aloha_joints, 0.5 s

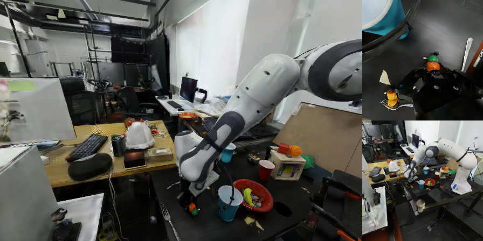R joints 26 67 -3 -86 11 142 14, 550 258 22, -20 -1 -98, -2 100 0, 42. Camera 247 601 602, 70 -61 -36, -65 -76 4
[0.459, 1.170, -0.047, -1.508, 0.190, 2.487, 0.238, 0.47]

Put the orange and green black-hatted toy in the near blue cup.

[0.479, 0.758, -0.074, -1.790, 0.171, 2.364, 0.252, 0.01]
